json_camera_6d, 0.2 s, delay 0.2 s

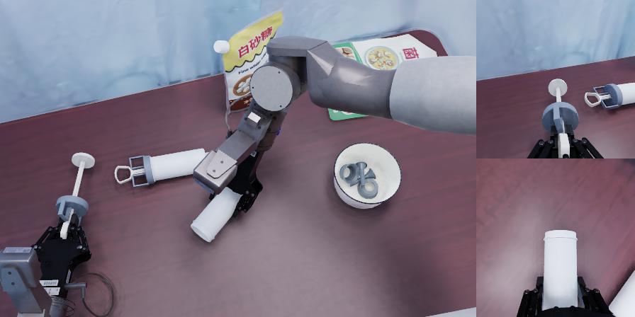R -20 75 858, -31 73 60, -80 -55 26, 43. L -280 104 813, 0 -78 62, 100 -1 -2, 11. Camera 846, 0 -43 -90
{"right": {"position": [-0.020, 0.075, 0.858], "rotation": [-0.519, 0.399, -0.756, -0.795, -0.550, 0.255], "gripper": 0.043}, "left": {"position": [-0.280, 0.104, 0.813], "rotation": [-0.020, -0.625, -0.781, 1.000, -0.008, -0.019], "gripper": 0.011}}

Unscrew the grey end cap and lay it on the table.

{"right": {"position": [-0.021, 0.082, 0.867], "rotation": [-0.513, 0.404, -0.757, -0.801, -0.542, 0.254], "gripper": 0.060}, "left": {"position": [-0.284, 0.114, 0.831], "rotation": [-0.004, -0.628, -0.778, 1.000, -0.007, 0.000], "gripper": 0.051}}
